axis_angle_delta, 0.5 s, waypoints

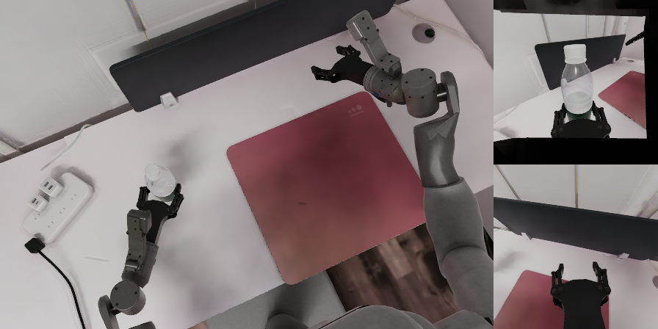R 577 -315 220, 78 23 -57, 29 -96 1, 72. L 469 144 133, 81 -55 -18, -56 -83 1, 60. Camera 190 53 1038, 27 -11 -96, -39 -92 0

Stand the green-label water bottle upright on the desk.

right position: -0.9 1.3 0.3; rotation: -0.02 0.48 0.88 2.4
left position: -0.9 -0.4 0.4; rotation: -0.07 -0.27 -0.96 1.6; gripper: 1.9
